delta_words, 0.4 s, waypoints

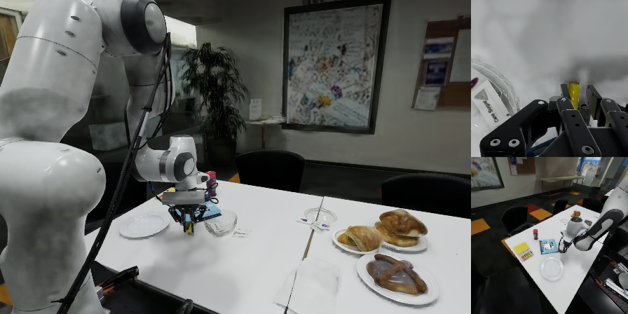R -185 508 816, -1 100 0, -100 -1 2, 26. Camera 529, -1 28 96, 100 3 0

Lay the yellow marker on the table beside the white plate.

R right 3 down 4 away 1 tipaway 0 close 1
